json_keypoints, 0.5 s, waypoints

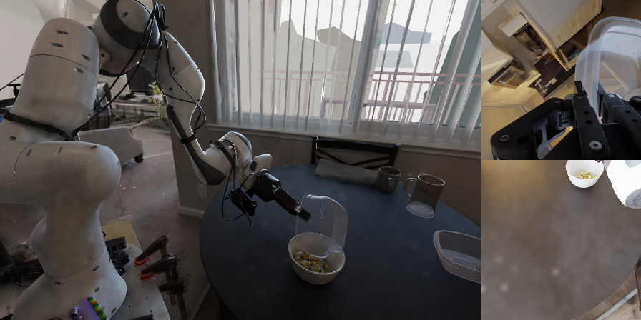R 503 -168 221, 12 -98 -18, 60 21 -77, 12. Camera 75 -506 624, 50 76 -42, 83 -56 -1
{"arm": {"points": [489.3, -50.9, 242.0, 493.8, -171.6, 233.2, 513.1, -164.8, 208.3]}}

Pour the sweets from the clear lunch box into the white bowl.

{"arm": {"points": [469.5, -92.2, 335.7, 478.0, -188.8, 264.2, 488.7, -176.5, 251.8]}}
